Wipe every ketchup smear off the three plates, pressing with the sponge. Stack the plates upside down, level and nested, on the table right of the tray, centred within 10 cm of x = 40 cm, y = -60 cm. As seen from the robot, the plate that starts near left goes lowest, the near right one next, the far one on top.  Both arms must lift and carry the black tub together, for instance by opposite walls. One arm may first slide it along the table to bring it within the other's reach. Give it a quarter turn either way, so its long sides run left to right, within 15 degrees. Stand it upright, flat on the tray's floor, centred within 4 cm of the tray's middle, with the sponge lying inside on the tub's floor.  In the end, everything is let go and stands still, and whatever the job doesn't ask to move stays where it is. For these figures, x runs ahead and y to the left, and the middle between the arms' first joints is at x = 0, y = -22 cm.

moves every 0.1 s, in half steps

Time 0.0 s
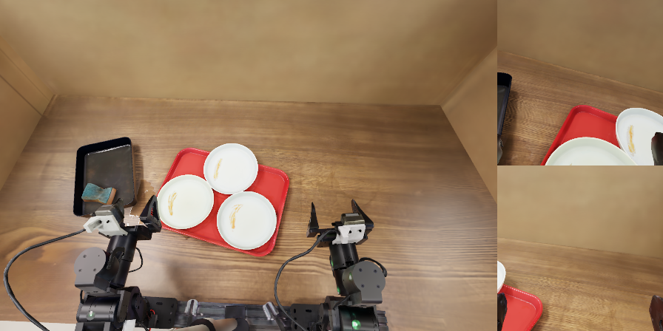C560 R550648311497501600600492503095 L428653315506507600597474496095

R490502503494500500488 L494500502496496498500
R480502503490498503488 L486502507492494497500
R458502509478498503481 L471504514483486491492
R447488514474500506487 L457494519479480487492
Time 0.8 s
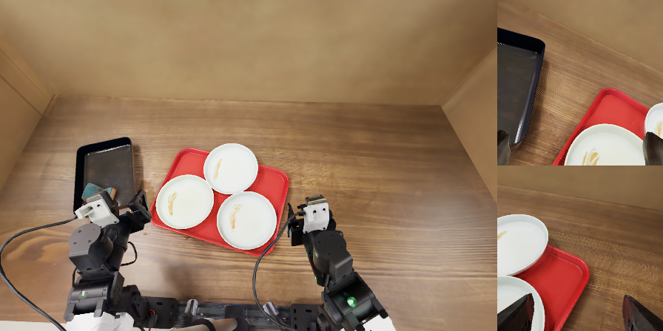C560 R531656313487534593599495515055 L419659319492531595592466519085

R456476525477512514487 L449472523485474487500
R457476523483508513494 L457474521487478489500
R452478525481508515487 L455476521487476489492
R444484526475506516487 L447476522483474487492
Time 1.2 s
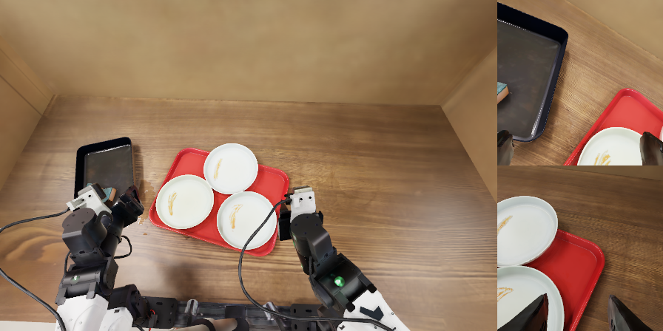C560 R524658316488550586599499515037 L413660321485545588587463534079

R450474525483504515494 L455472521489478491500
R442482526481502515489 L453472523489476491495
R429486525473498518490 L448476526485474489495
R435480524481498517495 L454474525489478493500
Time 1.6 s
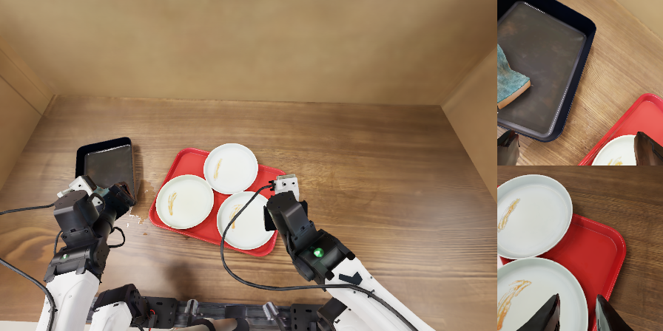C560 R516661319487564575599503514024 L407661324479557579579463548073

R429484523479498519500 L452476525487476491500
R421490523471496518500 L447482524483474489500
R431488523479496515500 L452470525491478493500
R425492523477496518500 L450480525489476493500
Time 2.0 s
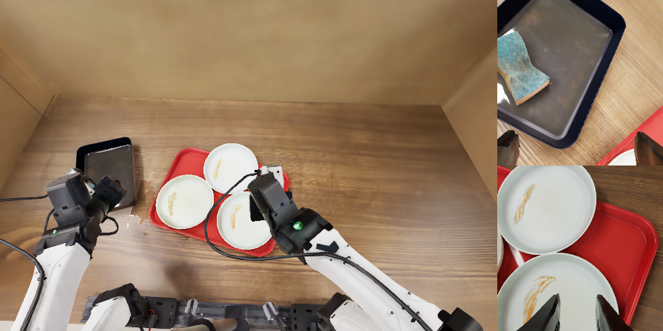C560 R507663322484575564599509514024 L401663326475569568571465561073

R419498521471494518500 L446486526483474491500
R429494523477496516500 L454480527490478495500
R425500521473496516500 L450482527489476493500
R417502522469494516500 L446488526483472491500
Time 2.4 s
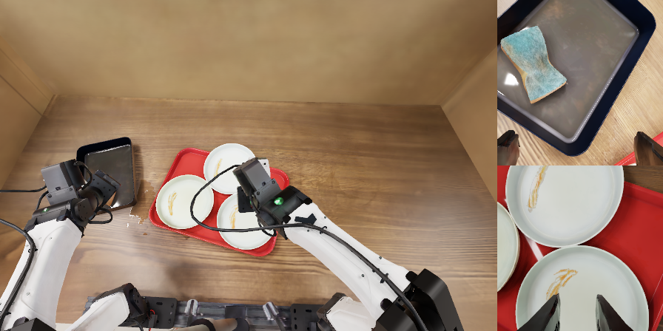C560 R498666324481585549598515513024 L396665328474579556562469573073

R427498521477496516500 L452486525490476495500
R427508517475494516500 L452490527488474495500
R421512519469494516500 L446494526483472491500
R431506519477494516500 L452492527490476495500
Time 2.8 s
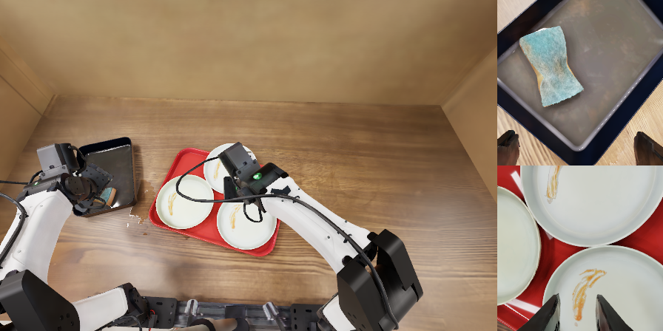C560 R489670327477591534597520512024 L390668330473587542551476583073

R431516517473494516500 L452498525488476495500
R431520517467494514500 L451504523481474491500
R437514520475496514500 L454500525488478495500
R447522514475498514500 L459506521490478497500
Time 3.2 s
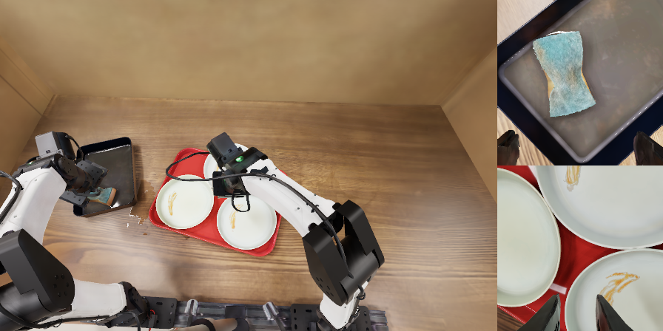C560 R481676328473595517596525511024 L386671332475593528541483590073

R455520511477498514500 L463504517488478497500
R455520517479498513500 L461508521488478497500
R467518514483498509500 L465506518492482499500
R475512514487500509500 L471506516492482499500
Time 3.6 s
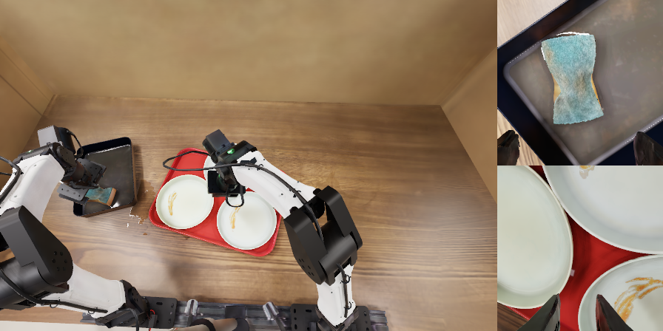C560 R476681329470595505595529509024 L383674333478596518532490594073

R477506514491500509500 L473504514492482499500
R481504513491500509500 L473508514492484499500
R483506513490500507500 L475506514494484498500
R485506513492500507500 L475504512494486500500
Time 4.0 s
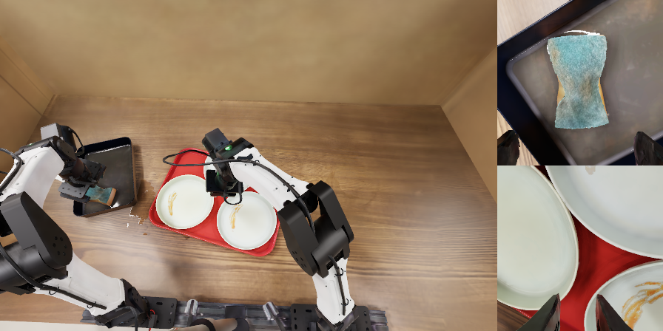C560 R474683329468595499595531508024 L382677333480598510526495596073

R487502513496500506500 L477504514494486500500
R489498511 L477506512494486500500
R489494513 L477504512496488500500
R491494513 L479500511498492502500
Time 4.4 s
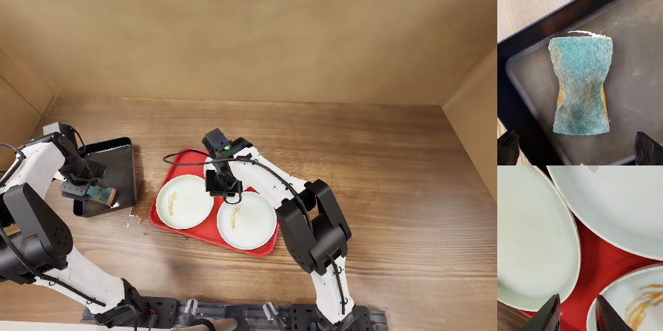C560 R473683329468595498594533507024 L381679334482598505521498598073

R491496513 L481494511500494504500
R493496513 L481492511502496504500
R495498510 L483492509502496504500
R496498506 L483492509
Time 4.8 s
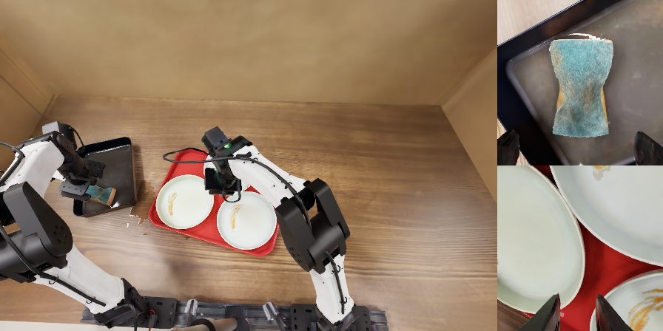C560 R473683330466594498594534507024 L380679334482598505520498598073

L486496507
L490498505
L494500500
hold
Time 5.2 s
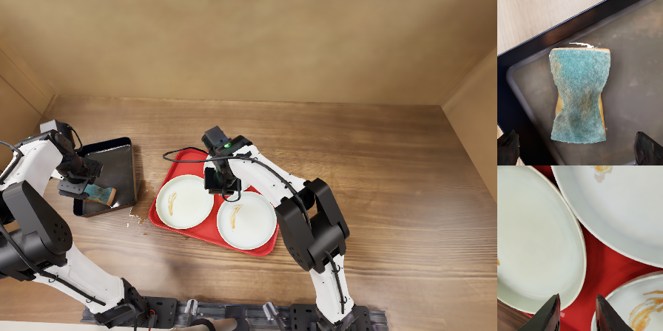C560 R472683330466594498594534507024 L379679335481598505519499598073

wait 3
R498506500 L498510500500502500500
R498512500 L496520500500504500500
R494528500 L494544498
R490538499 L495564492498508500500
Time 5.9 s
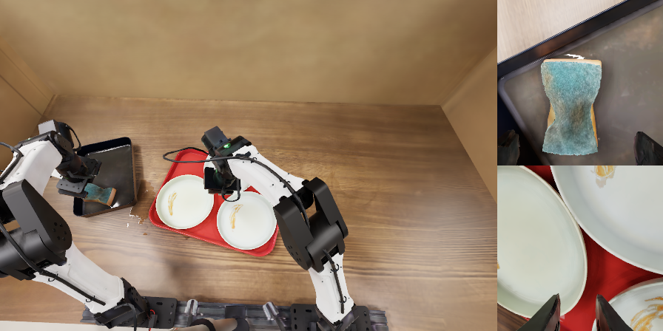C560 R471684332465594500593535508024 L377680337479597509519495598073

R493536492 L503564482492508497500
R499540486494500496500 L509562477490508495500
R499542484494500496500 L509554483494506496500
R495544484494500498500 L511552483494506496500
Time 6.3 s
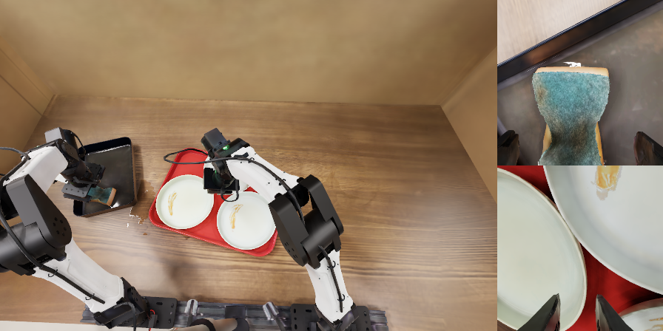C560 R470688333465594500593535508024 L376688337479597508520496598073

R497538482494500498500 L513546481492506497500
R497536478494500496500 L511540483494504496500
R497534478494500496500 L511536483494504496500
R495536478 L511534483494504496500
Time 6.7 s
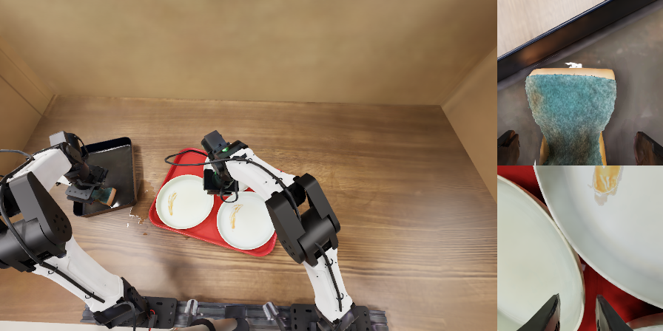C560 R470691333465593500593535507024 L376691337479597508521497598073

R495536478 L511534483494504496500
R496532476 L511530483494504496500
R496530476 L511528481494504496500
R494530476 L511526481496504498500
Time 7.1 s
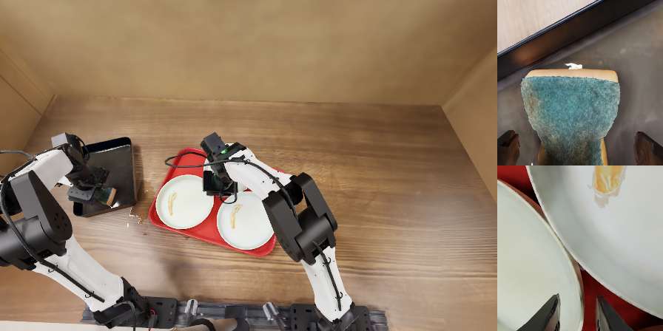C560 R469693333464593500593535507024 L376693337479597507521497598073

R497528478 L511524481496504498500
R498526476 L511522481494504496500
R501522478 L511518483494504496500
R501520478 L509516485496504496500
